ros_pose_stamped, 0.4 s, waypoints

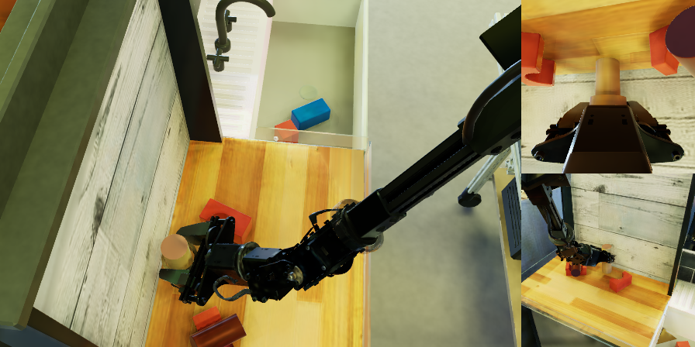R 445 135 153, 82 -14 -55, 17 99 0, 40. Camera 332 314 683, 7 -49 -87, -99 -13 0
pose: {position: {x: 0.4455, y: 0.1352, z: 0.1533}, orientation: {x: 0.074, y: 0.878, z: -0.039, w: 0.472}}
gripper: {position: 0.0400}

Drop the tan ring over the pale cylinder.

pose: {position: {x: 0.4468, y: 0.1349, z: 0.1395}, orientation: {x: 0.066, y: 0.875, z: -0.042, w: 0.478}}
gripper: {position: 0.0296}
